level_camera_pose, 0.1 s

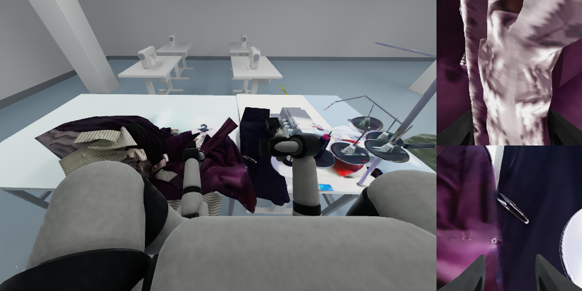R 201 430 425, -6 71 70, 100 1 7, 37. L -143 640 502, -13 85 51, 99 6 15, 54. Base. Camera 706, 0 70 71, 100 0 0
R550608356494571570600501507037 L464660376487585551599506515054 B500500500

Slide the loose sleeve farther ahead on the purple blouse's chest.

R550608356494571570600501507036 L464661376487585551599506515013
